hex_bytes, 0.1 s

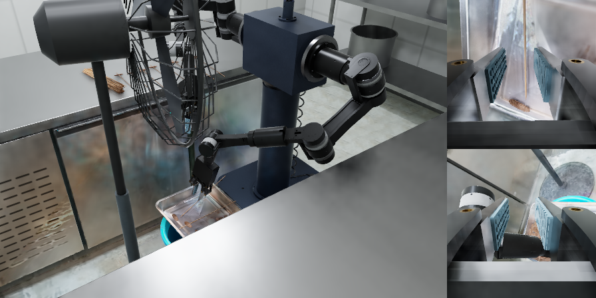R -125 780 1276, 5 61 -79, -66 61 43, 28. L -111 1123 1296, -24 96 17, 73 29 -61, 29. Camera 1522, 0 56 83, 100 0 0

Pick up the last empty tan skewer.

800800800800800800A7A80F7FD8128078207E8A71
